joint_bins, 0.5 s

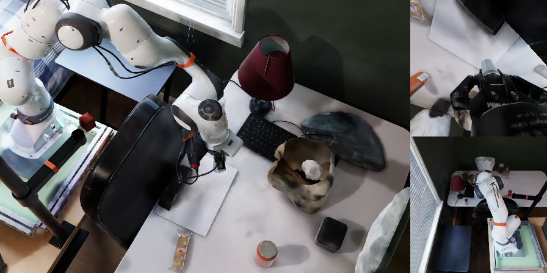R joints -51 38 -31 -107 35 143 -47, 652 118 44, 11 5 -99, -56 83 -2, 44. Camera 907 -527 1541, -20 42 -88, 90 44 0

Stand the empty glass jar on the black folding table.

180 81 121 86 91 137 168 59
